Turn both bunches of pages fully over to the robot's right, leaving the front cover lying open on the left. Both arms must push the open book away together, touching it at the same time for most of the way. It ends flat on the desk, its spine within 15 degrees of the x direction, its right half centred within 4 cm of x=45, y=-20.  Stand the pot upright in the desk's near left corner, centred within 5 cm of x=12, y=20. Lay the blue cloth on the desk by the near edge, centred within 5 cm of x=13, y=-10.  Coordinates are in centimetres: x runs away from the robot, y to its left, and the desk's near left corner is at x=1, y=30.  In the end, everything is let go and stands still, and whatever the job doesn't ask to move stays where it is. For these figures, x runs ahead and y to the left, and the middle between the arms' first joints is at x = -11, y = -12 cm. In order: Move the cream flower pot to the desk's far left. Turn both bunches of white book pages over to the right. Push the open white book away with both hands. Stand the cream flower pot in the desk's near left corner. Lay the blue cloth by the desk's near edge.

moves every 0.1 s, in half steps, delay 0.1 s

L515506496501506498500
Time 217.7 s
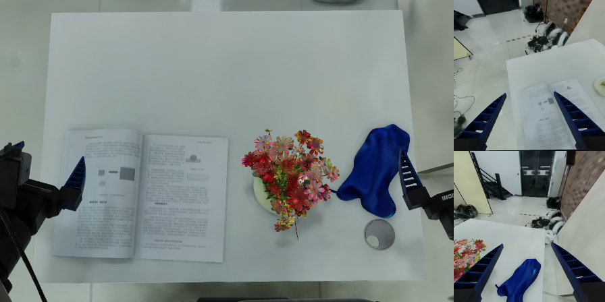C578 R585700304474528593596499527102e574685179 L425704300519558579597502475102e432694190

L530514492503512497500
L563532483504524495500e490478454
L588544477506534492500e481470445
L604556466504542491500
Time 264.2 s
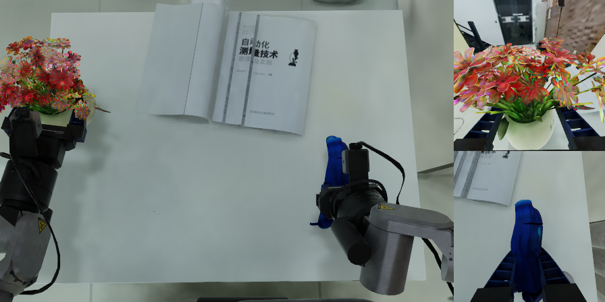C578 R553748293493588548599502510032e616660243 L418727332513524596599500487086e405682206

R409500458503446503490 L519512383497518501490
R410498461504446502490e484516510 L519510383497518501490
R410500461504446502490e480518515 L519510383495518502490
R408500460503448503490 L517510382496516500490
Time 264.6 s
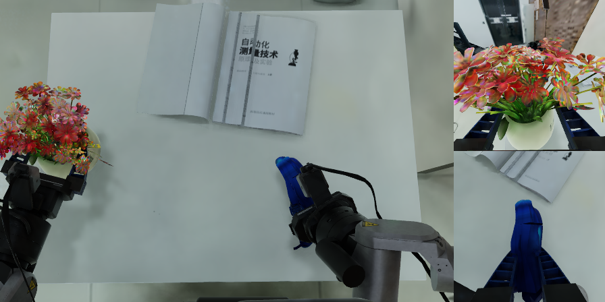C578 R535748285473586543587502549032e613662245 L422727309525525594597500474086e394666196

R410500461504446502490 L516508384497516501490
R411500464504446502490 L517510382497516501490
R413500464504446502490 L514512392497518501490
R413498464504446502490 L514516398496518500490
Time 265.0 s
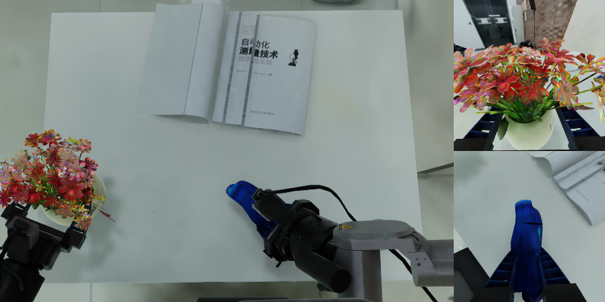C578 R516748277457585531560502580032e607664252 L426728287537524590593501462086e390655191

R430502475504456502490 L505534432497508501490
R448506485504464502490 L502552461
R465520490502482501490 L502546486
R469528495 L499534497
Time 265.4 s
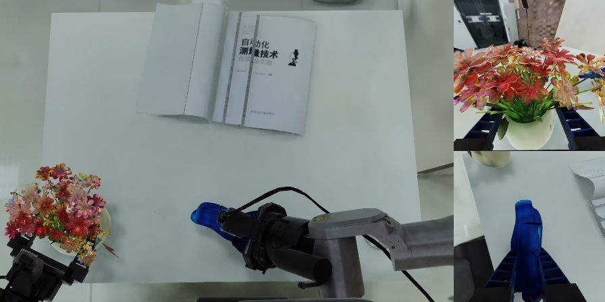C578 R503749271449584518534501594032e600665260 L428735275541526587590501457086e391655189

R479532493 L498526499
R485530495 L498522499
R494518499 L499512497
R497508497 L499506497
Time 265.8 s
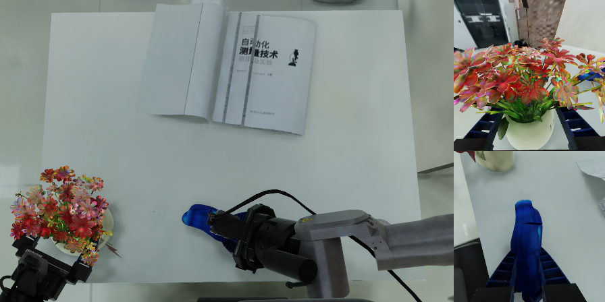C578 R499754271448584518534500594031e596668260 L428739275541525588590501457086e393660190

L500506496
L500506496
L498506495
L498506495
L500506496
L500506496
L500506496
L499506497
L499504497
L499504497
L499504497
L499504497
L499504497
L499504497
L499504497
L499504497
L499504497
L499504497
L499504497
L499504497
L499504497
L499504497
L499504497
L499504497
L499504497
R500500500500500500540 L499504497497500501517
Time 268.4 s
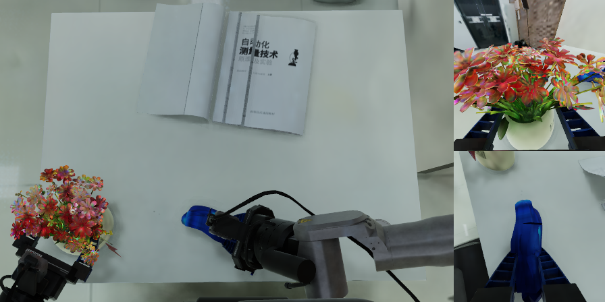C578 R498755271448584518534501594031e595669260 L428739275541525588590501457086e393660190

R500500500500500500540 L499504497497500501517
R500500500500500500540 L499504497498502499515
R500500500500500500540
R500500500500500500530
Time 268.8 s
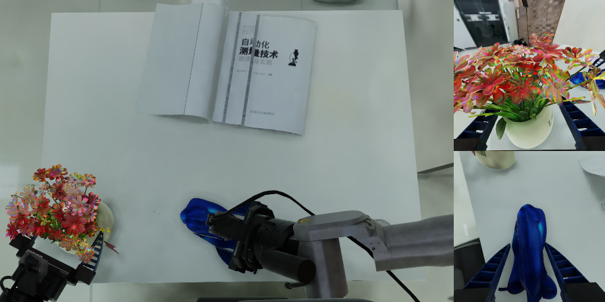C578 R498755271448584518534501594080e595669260 L428740274542526587590500457101e393660190

R502500501500500500515
hold
hold
hold
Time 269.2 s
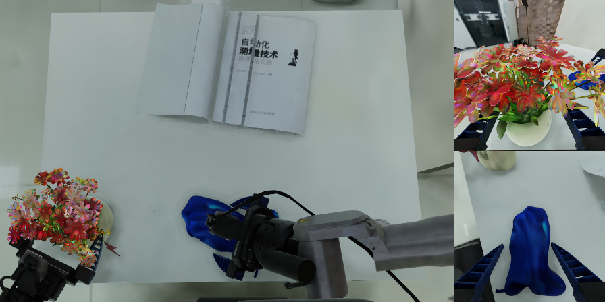C578 R498755271448584518534501594101e595669260 L427740274542526587590500457102e393660190

hold
hold
hold
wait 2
L491500481
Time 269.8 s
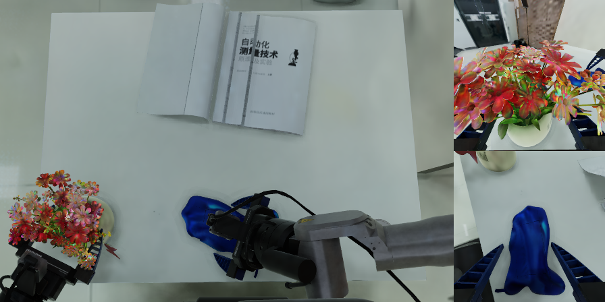C578 R498755271448584518534501594101e596669260 L427740274542526587590500457102e392660190

L483498461
R508484497 L468502430
R517470492 L459502413
R531444495 L457486407
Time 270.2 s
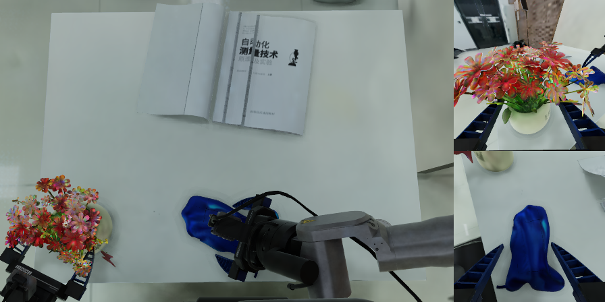C578 R500753270448584518534501594101e598667260 L423739265542524587590500456102e392657188

R544426496 L459464411
R562412513507508510500 L470458436
R574408525511518520500 L479462460
R584414528511522520500 L490478484
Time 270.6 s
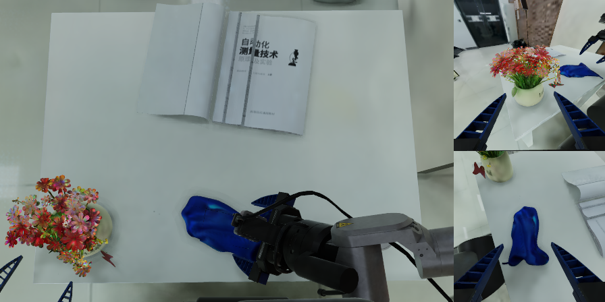C578 R510738271445580522537500593101e610656256 L416732250542526587590500456102e391649184

R584418528509520519500 L496496494
R561440521507514514500
R542464513504510506500
R517482506500504504500
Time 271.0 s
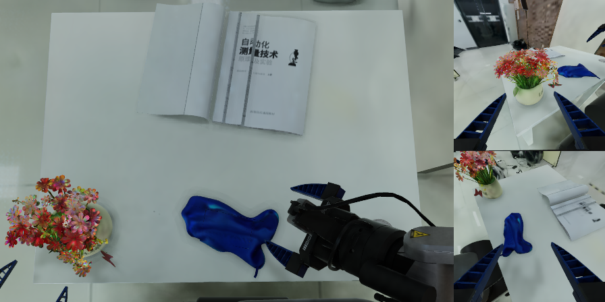C578 R524723276439572533548500588101e624639242 L415731248542526587590500456102e391647184

R505494503
hold
hold
hold
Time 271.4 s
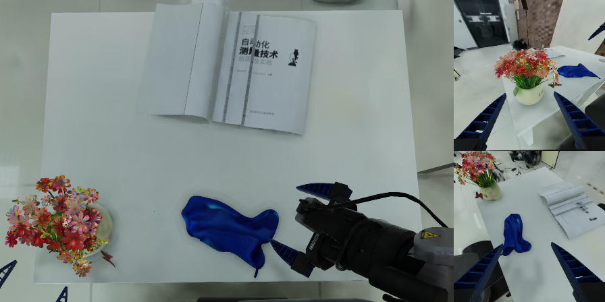C578 R526722276438571534549501587101e625637240 L415730248542526587590500456102e391647183

hold
hold
hold
hold
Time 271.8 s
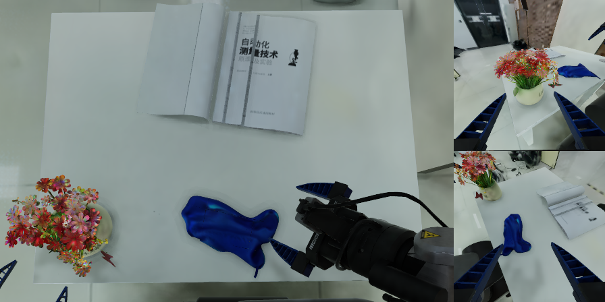C578 R526722276438571534549501587101e625637240 L415730248542526587590500456102e391647183

hold
hold
hold
hold
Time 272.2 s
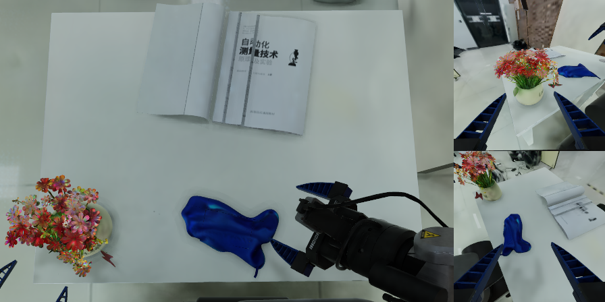C578 R526722276438571534549501587101e625637240 L415730248542526587590500456102e391647183

hold
hold
hold
hold
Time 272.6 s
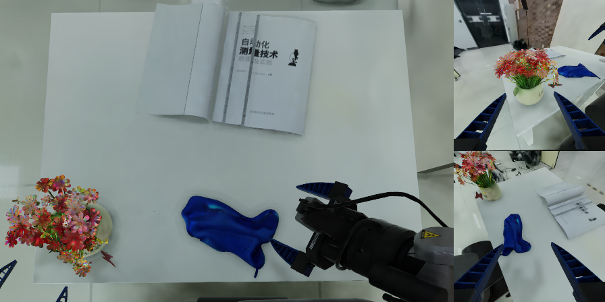C578 R526722276438571534549501587101e625637240 L415730248542526587590500456102e391647183

done
